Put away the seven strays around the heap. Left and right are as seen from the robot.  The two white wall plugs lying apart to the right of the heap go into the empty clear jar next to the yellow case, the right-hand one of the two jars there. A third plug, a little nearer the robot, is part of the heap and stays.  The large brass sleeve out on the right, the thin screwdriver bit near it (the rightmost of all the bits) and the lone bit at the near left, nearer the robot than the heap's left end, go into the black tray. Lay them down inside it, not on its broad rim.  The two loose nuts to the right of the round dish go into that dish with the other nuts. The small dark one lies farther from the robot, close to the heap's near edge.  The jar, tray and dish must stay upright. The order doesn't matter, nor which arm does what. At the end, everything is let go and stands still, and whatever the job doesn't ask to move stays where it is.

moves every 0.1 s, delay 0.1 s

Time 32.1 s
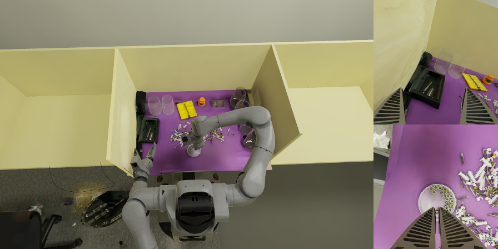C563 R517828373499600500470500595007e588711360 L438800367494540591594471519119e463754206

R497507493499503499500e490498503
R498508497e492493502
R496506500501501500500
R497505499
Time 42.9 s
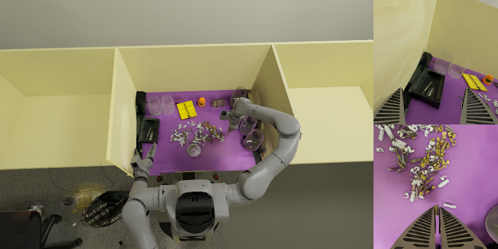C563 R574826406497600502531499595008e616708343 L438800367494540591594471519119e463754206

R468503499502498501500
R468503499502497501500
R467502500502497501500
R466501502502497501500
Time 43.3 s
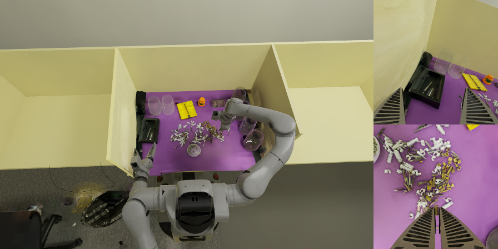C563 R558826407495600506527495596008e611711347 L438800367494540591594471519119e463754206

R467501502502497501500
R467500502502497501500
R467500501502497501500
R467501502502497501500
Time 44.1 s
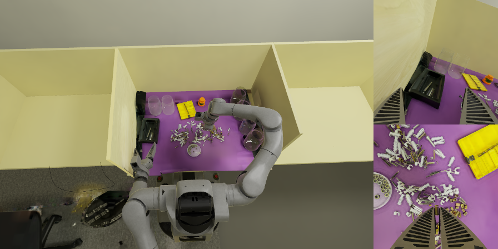C563 R532825408490599512520491598008e599714356 L438800367494540591594471519119e463754206

R467501503502497501500
R467500502502498501500
R466500503503498501500
R467500503503497501500
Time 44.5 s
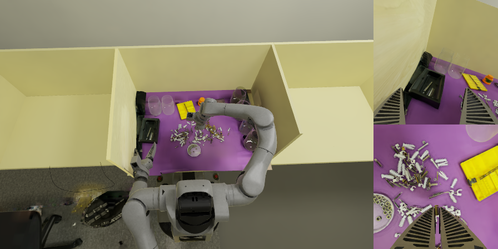C563 R518824409487598515517488598008e591716359 L438800367494540591594471519119e463754206

R467500502502497501500
R466500503502497501500
R466500503502497501500
R466500503502497501500
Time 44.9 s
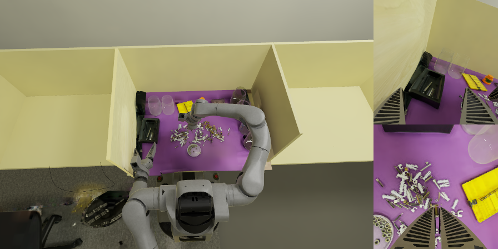C563 R504824410485597517513484598008e582718362 L438800367494540591594471519119e463754206

R465500503503497501500
R464499503503497501500e474499505
R465500502502497501500e474498504
R464498506503497502500
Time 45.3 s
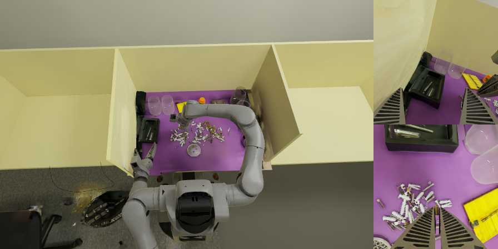C563 R490824411482596520509482598008e572719364 L438800367494540591594471519119e463754206

R464498505503497502500
R463498505503497502500
R463498505503497502500
R462498504503497502500
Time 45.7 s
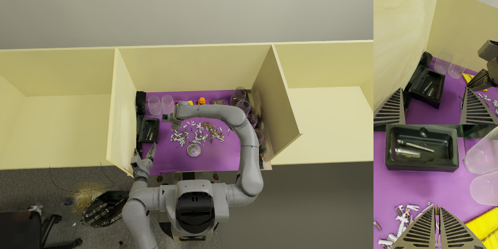C563 R476823412480595523506478597008e562720364 L438800367494540591594471519119e463754206

R462498503503496502500
R462498503503496502500
R462499503503497502500
R462499503502497502500
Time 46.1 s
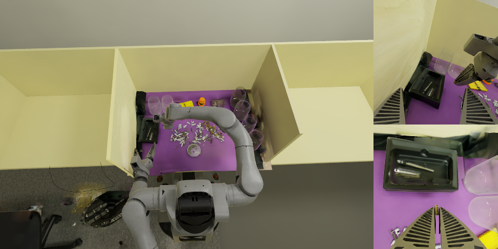C563 R462823414477594526503474597008e551722362 L438800367494540591594471519119e463754206

R462498502502496502500
R463500504503496501500
R465502504503497501500
R477502501e482512492
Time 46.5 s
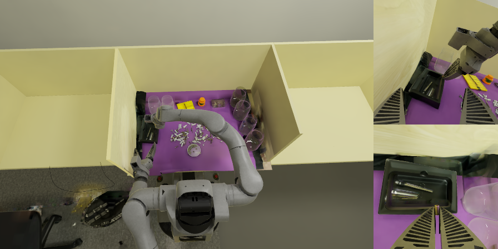C563 R448822415473592527500471596008e540724359 L438800367494540591594471519119e463754206

R484508502e485516492
R487514503500499500500
R485514502
R489509502
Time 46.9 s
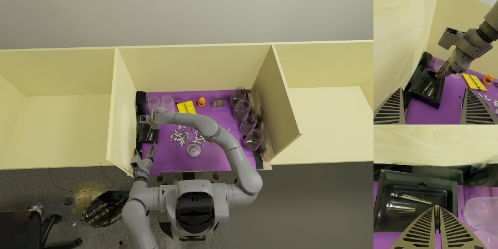C563 R441825416472592528498470595008e532729355 L438800367494540591594471519119e463754206

R492508502
R495508503
R496508503
R497507503e495512494
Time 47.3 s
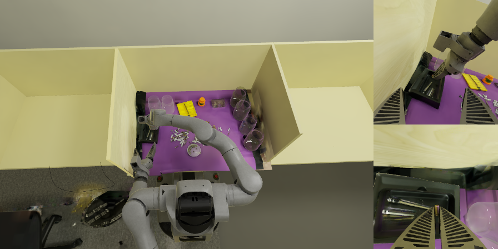C563 R438829417472592528498470595008e528733351 L438800367494540591594471519119e463754206

R497506502e496512494
R498509499
R499507501
R497505501
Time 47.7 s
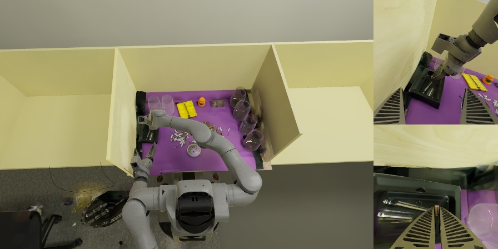C563 R437831418472592528498470595008e525736349 L438800367494540591594471519119e463754206

R498503501
R499502501
hold
hold
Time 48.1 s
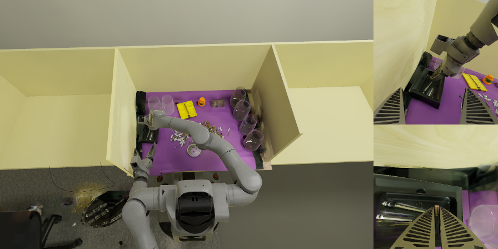C563 R436832418472592528498470596008e524737347 L438800367494540591594471519119e463754206

hold
hold
hold
hold
R500500500500500500510
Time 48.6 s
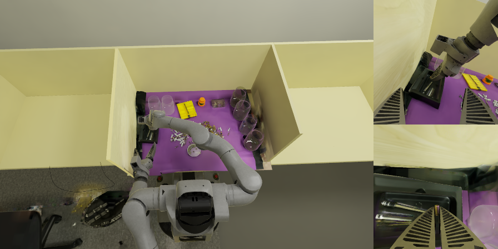C563 R436832418472592528498470595008e524738347 L438800367494540591594471519119e463754206

R500500500500500500510
R500500500500500500507
hold
hold
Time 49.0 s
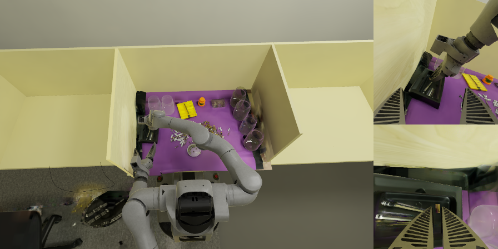C563 R436832418472592528498470595017e524737348 L438800367494540591594471519119e463754206

hold
hold
R504487496
R508475491
R518473489499498498517
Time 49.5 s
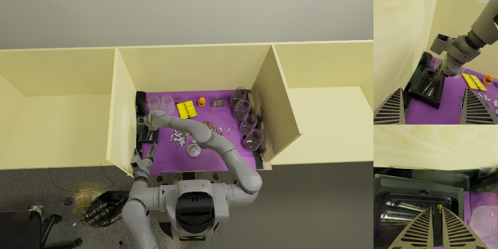C563 R436830416471592527497471596017e527735350 L438800367494540591594471519119e463754206

R525478486498496496517
R527487483497494495508
R527495480496492494500
R529500480496492493500e520491509
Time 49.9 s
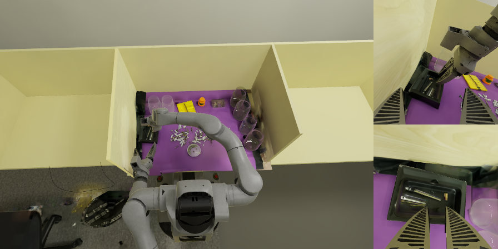C563 R445823409475594522488474596033e537727357 L438800367494540591594471519119e463754206

R527500481497492494500e519493507
R527502479496492494500
R528502481496492493500
R525499481496491494500
